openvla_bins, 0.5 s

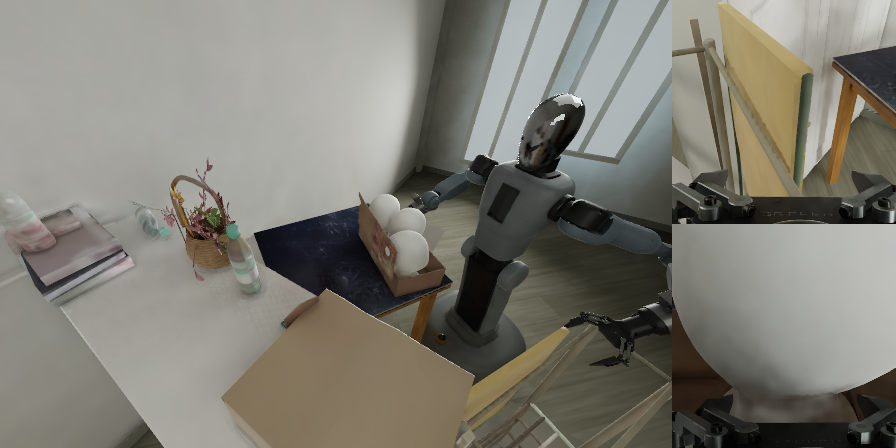R 273 20 1529, -84 53 11, -26 -57 78, 102. L 659 338 752, -83 47 30, -5 -59 80, 103. Camera 1010, 0 -80 -59

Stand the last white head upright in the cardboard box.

167 85 124 133 125 104 255 128 128 128 128 128 128 255
